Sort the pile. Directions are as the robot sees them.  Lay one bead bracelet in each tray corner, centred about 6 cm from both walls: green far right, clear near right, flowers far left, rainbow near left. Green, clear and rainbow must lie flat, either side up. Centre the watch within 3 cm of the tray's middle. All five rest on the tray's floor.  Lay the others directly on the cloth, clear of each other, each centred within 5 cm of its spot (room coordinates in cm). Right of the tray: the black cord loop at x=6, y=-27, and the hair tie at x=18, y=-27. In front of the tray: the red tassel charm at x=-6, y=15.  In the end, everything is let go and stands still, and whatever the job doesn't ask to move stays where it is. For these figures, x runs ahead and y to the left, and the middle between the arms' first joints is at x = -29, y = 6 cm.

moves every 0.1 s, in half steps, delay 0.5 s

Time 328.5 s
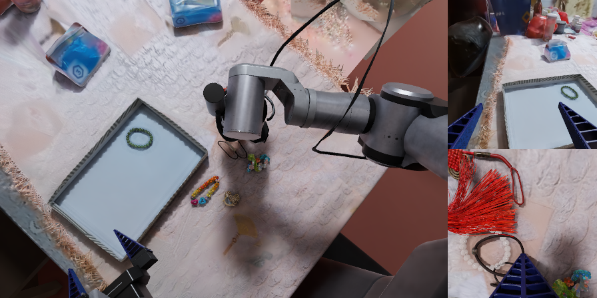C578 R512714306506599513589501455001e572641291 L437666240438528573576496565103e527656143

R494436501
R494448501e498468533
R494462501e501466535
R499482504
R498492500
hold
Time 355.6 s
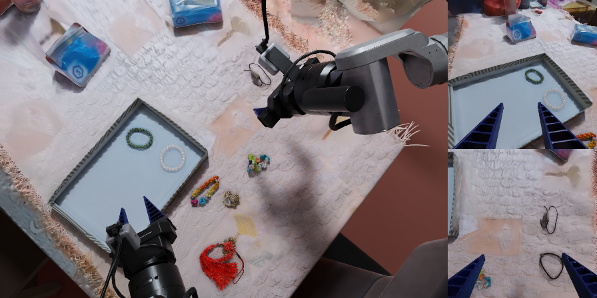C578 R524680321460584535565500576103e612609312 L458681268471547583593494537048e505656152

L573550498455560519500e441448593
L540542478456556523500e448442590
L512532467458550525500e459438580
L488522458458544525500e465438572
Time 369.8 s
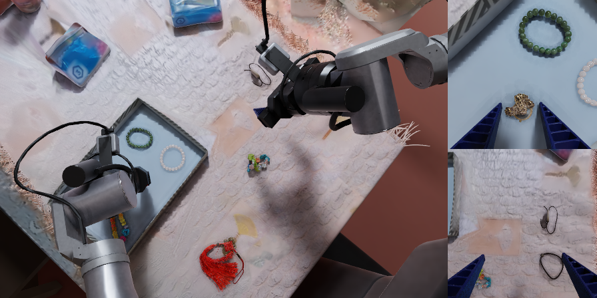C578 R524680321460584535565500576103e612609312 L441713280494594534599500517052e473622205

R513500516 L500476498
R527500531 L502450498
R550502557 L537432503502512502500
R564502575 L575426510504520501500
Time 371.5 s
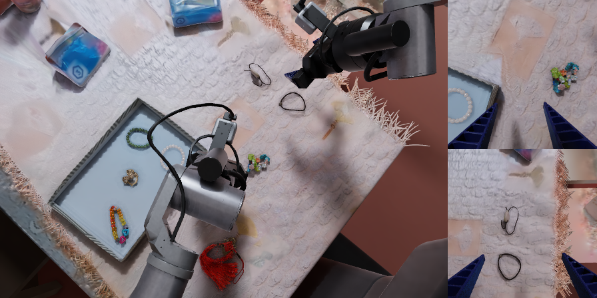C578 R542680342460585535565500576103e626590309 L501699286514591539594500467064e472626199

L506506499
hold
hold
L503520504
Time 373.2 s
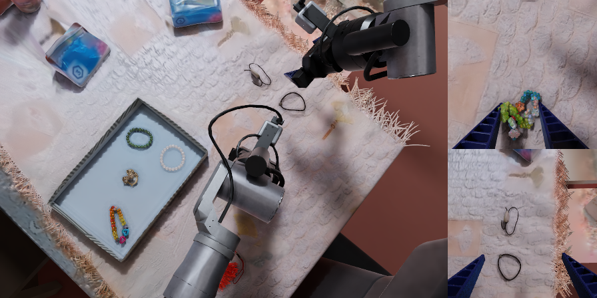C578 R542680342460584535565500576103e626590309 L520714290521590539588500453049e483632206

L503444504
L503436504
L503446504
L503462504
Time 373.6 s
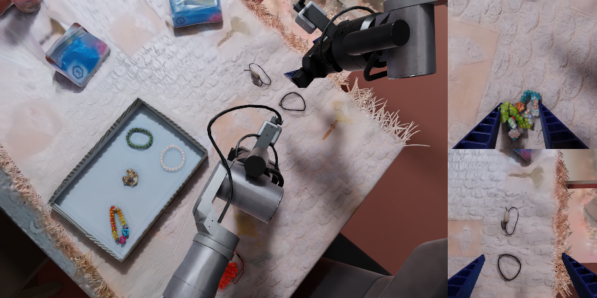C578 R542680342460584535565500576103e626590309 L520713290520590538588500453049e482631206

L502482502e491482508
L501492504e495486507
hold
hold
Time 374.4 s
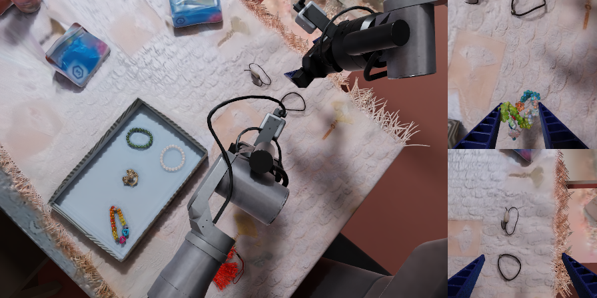C578 R542680342460584535565500576103e626590309 L520700290520590539588500453049e477626207

hold
L476498494500490500490
L453498491500478500490
L415500482500462500490
L393498476500452500490
L374498470498446500490
L374496472500446500490
L370498473500444500490
L370498471500444500490
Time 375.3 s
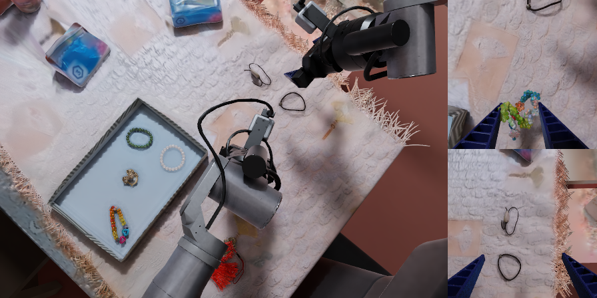C578 R542680342460584535565500576103e626590309 L513700289516590541593500464049e475626204

L367498469500442500490
L366500469500442500490
L367500469500444500490
L365498468500442500490
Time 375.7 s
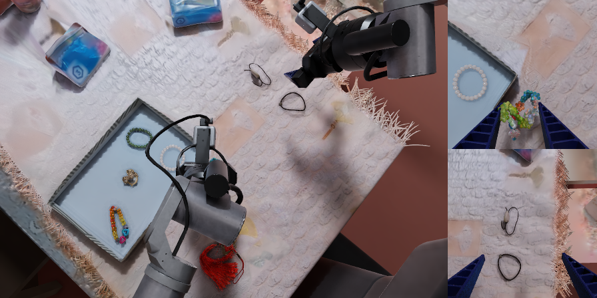C578 R542680342460584535565500576103e626590309 L487700283499590544600500502049e468626194

L365498468500440500490
L364498470500442500490
L368500471500444500490
L372504472500444500490
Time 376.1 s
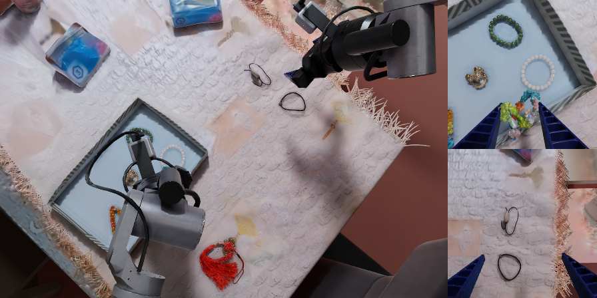C578 R542680342460584535565500576103e626590309 L460699278482590540591500542049e465625188

L404534480500458500490
L432562487500470500490
L467566488498484500490
L486548491498492500490
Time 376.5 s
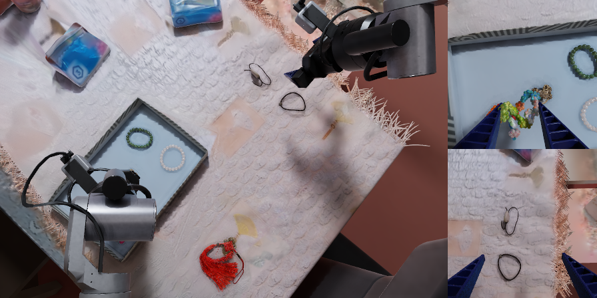C578 R542680342460584535565500576103e626590309 L429700270466590527562500579049e465623192

L497528496500498500518
L500512500500498500518
L498504498500498500516
hold
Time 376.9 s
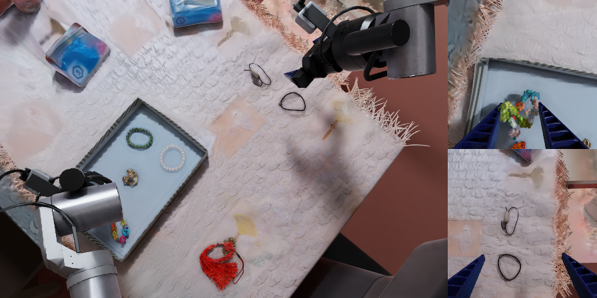C578 R542680342460584535565500576103e626590309 L415708268461590519544500590049e470622201

hold
hold
L504476499
L506452499
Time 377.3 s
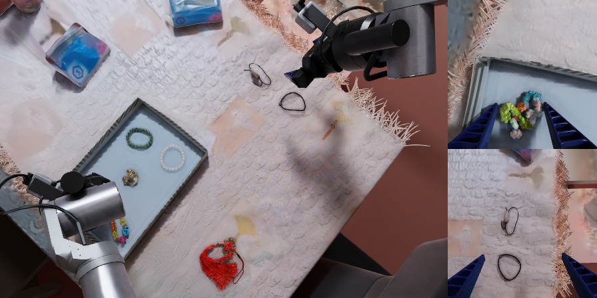C578 R542680342460584535565500576103e626590309 L413713267460590518542501591065e474622206

L516432487500508502506
L523450483502510502506
L530440468502514502500
L553438441503520504511
L538458454503516505511
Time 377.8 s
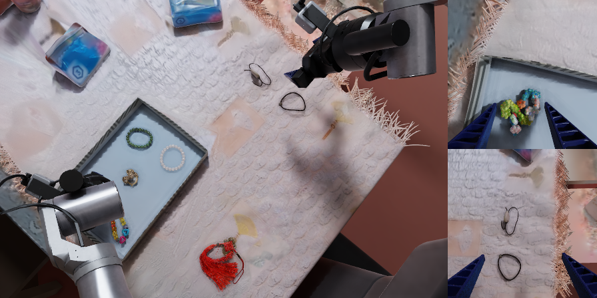C578 R542680342460584535565500576103e626590309 L413708267460590517541500591066e470622201

L556470442501522504507
L568454419503526505512
L576450397504530507511
L574456418505528505514
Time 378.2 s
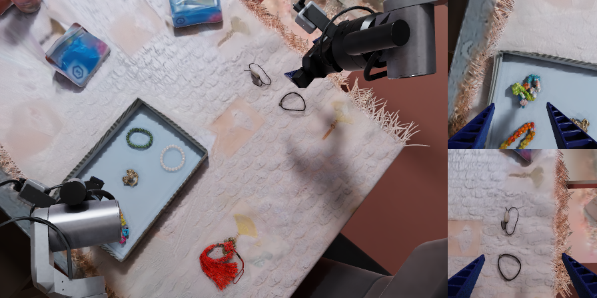C578 R542680342460584535565500576103e626590309 L418697261460589522547500588074e462621186

L562462431505522503509
L544472453503516504507
L528482468502510502500
L514492487
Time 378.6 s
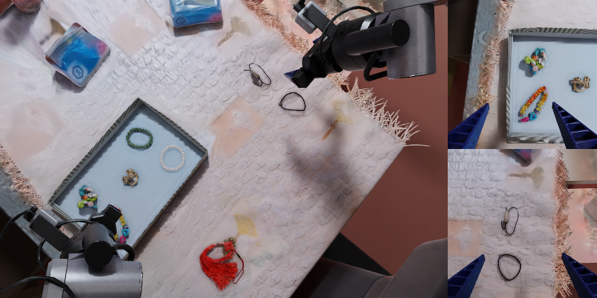C578 R542680342460584535565500576103e626590309 L429688246460587529560500580089e457617163

L505498495
hold
hold
hold
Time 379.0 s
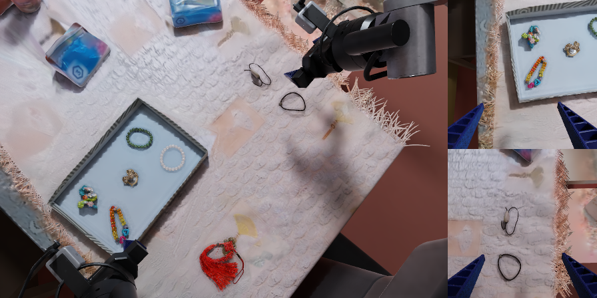C578 R542680342460584535565500576103e626590309 L440680233463585538571500570102e457610145

hold
hold
hold
hold
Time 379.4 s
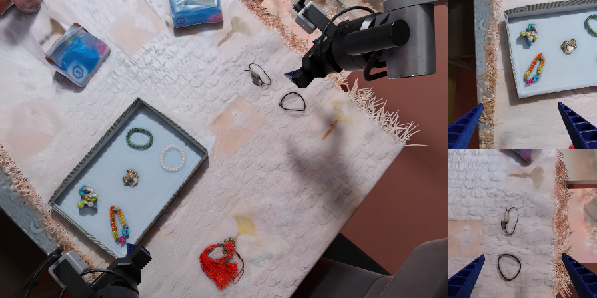C578 R542680342460584535565500576103e626590309 L441680232463585538572500570102e458609143

hold
hold
hold
hold
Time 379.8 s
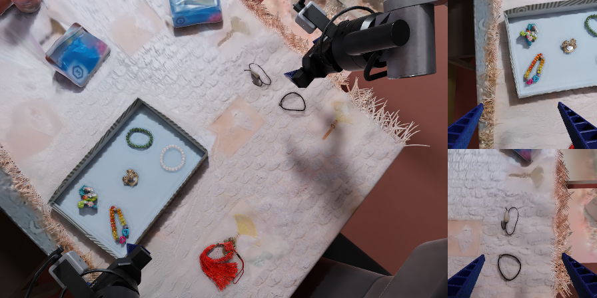C578 R542680342460584535565500576103e626590309 L441680232463585538572500570102e458609143

hold
hold
hold
hold
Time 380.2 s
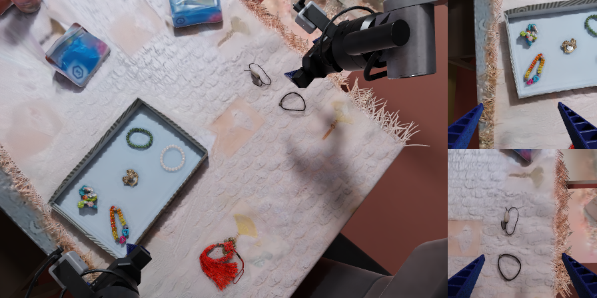C578 R542680342460584535565500576103e626590309 L441680232463585538572500570102e458609143

done
